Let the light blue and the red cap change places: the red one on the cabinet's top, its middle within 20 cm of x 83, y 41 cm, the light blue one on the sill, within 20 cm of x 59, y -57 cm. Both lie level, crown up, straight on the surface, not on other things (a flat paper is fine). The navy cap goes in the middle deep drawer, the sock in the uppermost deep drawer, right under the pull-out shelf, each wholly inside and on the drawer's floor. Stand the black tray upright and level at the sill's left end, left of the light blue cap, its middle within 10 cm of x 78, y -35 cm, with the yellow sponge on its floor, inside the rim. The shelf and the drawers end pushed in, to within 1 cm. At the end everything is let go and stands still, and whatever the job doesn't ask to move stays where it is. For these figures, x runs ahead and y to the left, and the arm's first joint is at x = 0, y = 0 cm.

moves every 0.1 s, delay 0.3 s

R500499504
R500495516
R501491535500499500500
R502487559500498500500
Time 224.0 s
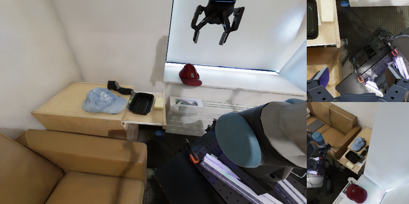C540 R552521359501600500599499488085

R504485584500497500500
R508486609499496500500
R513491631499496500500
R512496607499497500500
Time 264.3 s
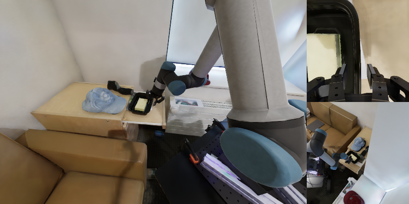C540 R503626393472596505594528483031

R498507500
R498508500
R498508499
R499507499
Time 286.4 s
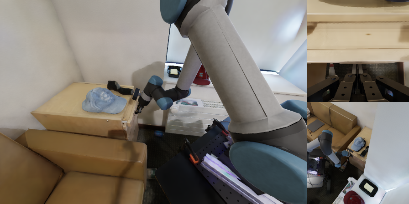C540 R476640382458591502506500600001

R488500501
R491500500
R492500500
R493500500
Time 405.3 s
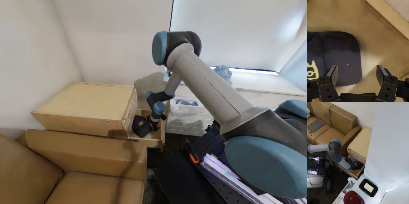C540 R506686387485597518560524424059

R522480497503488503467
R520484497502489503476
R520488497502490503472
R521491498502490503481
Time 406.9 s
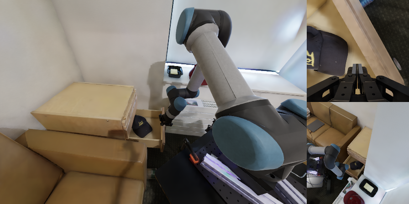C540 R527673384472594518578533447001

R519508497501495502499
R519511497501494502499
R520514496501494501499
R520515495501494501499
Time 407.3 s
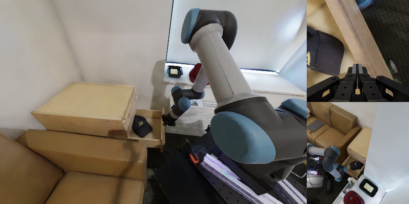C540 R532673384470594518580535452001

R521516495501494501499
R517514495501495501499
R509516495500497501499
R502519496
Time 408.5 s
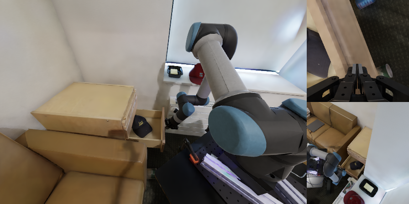C540 R537683384466593516583538459001

R475505498501497504499
R474504498501497504499
R474504498501497504499
R478503498501497503499
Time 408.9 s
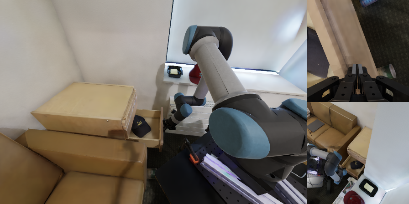C540 R533685384464592517583540461001

R478503498501497504499
R478503498501497504499
R476503498501497504499
R475503498501496504499
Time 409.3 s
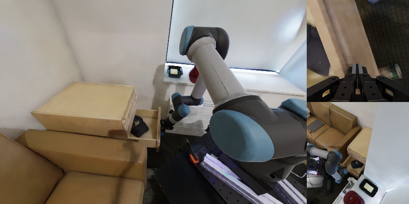C540 R528685385461590517583543463001

R474503498501496505499
R474503498501496505499
R474503498501496505499
R478503498500497504499
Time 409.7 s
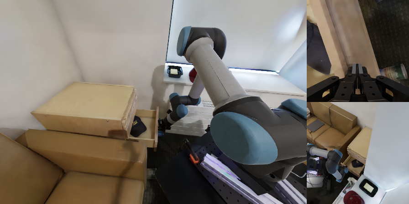C540 R522685385457589517582546466001

R478503498500497504499
R478503498500497504499
R477503498500497504499
R475503498501497504499
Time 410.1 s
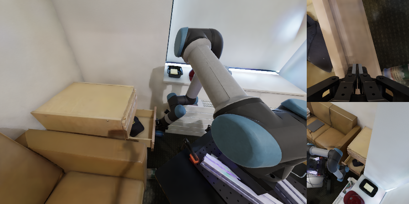C540 R516685385453587516581549469001

R474503498501497504499
R474503498501497504499
R473503498501496505499
R478503497501497504499
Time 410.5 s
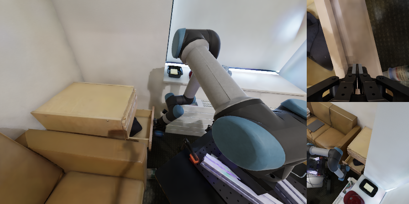C540 R511685385450585516580552471001

R478503497501497504499
R478503497501497504499
R477503497500497504499
R475503498500496504499
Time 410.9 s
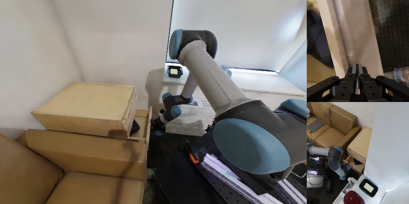C540 R505685386447583516579555474001

R475503498500496504499
R474503498501496504499
R474502498501496505499
R479503497501497504499
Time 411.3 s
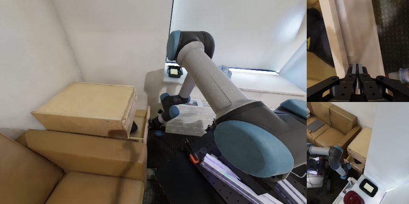C540 R500685386444582515578558477001

R479503497501497504499
R478503497501497504499
R477503497501497504499
R475503498500497504499
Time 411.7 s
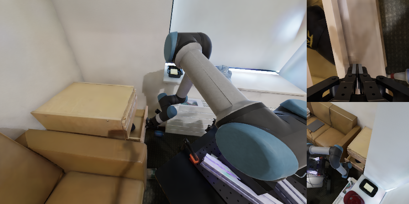C540 R494685386441579514577561480001

R474503498500497504499
R474503498500496504499
R474503498501496505499
R479503497501497504499
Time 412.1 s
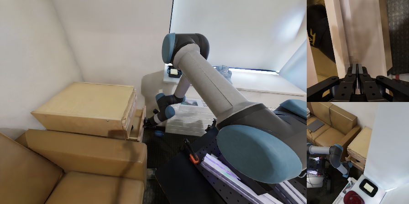C540 R489685386438577514575563482001

R479503497501497504499
R480502497501497504499
R480502497500497504499
R480502497500497503499
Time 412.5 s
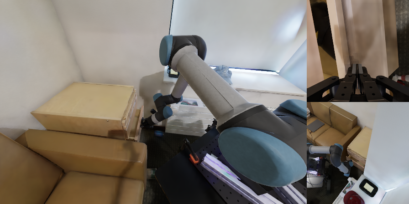C540 R483685387435575513573566485001

R481502497500497503499
R482502497500497503499
R483502496500497503499
R484502496500498503499
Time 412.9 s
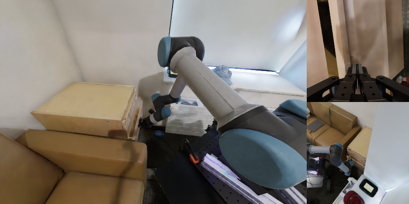C540 R480685387433573512572568486001

R486502496500498503499
R487502496500498502499
R488502496
R489502496500498502499
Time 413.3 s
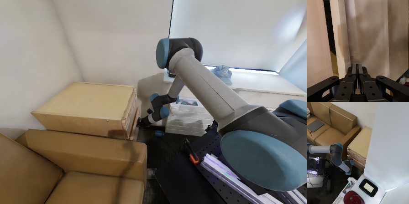C540 R476685387431572511571570488001

R490502496
R491502496
R492502496
R493502496
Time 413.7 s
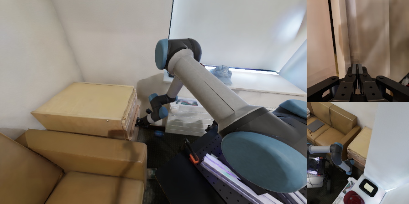C540 R473685387430571511570571489001

R493502496
R494502496
R494502496
R494502496
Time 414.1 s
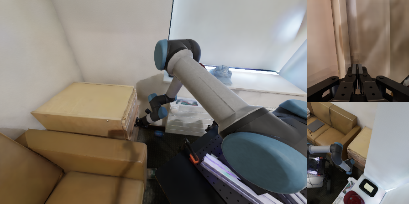C540 R472685387430570511570571490001

R494502496
R494502496
R494502496
R495503496
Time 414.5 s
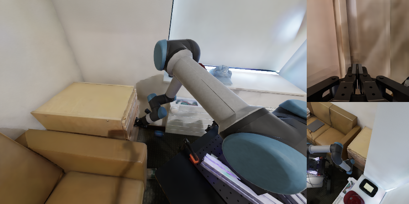C540 R471685387429570511569571490001

R495503496
R495503496
R495503496
R495503496
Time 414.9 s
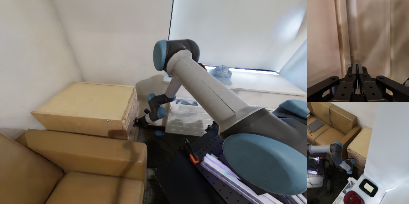C540 R470685387429570511569571490001

R496503496
R497503496
R498503496
R498503496
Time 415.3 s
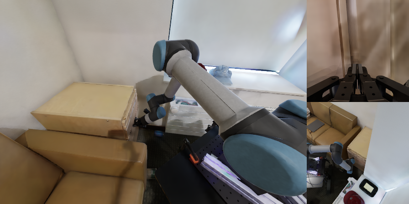C540 R469685387429570511569572490001

R499503496
R499502497
R500502498
hold
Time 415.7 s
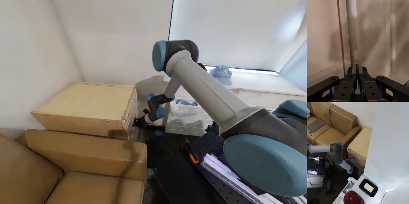C540 R468685387429570510569572490001

hold
hold
hold
hold
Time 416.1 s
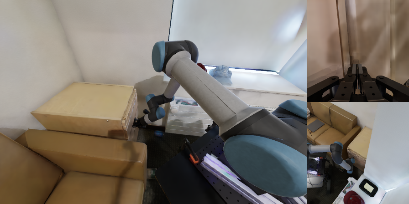C540 R468685386429570510569572490001

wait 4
R518483503
R534467505
R550453512502500498514
R560444519504501494505
R565440527505502491511
R550453523505502492511
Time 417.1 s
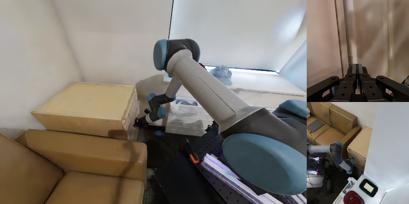C540 R471683387429570510569571490001

R552453526505502491500
R554452529506502489508
R559448533506502488508
R564444536507503486512
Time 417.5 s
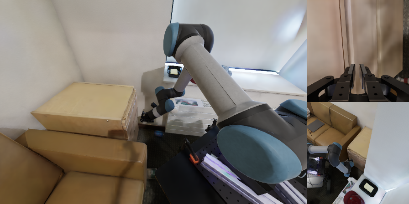C540 R484672391433573513573568491010

R550456528506502489512
R552455529506502489509
R554453530506502489513
R560449533507503488509
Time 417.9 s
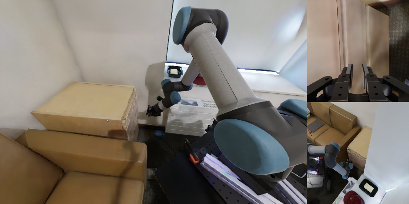C540 R499659399441579518579561493017

R565445536507503487513
R551456528506503489513
R553455529506503489509
R555453530506503488513
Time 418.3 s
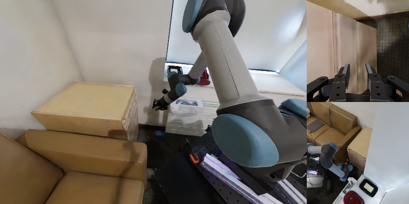C540 R512649407449583523584553494026

R560448533506503487509
R565444535507503486513
R551456527505502489513
R553454528506502489509
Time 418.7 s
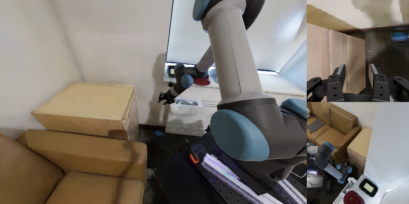C540 R525638414458586529589545494037

R554453530506502489512
R560448535507503487509
R564444540507503487512
R550456532506502490512
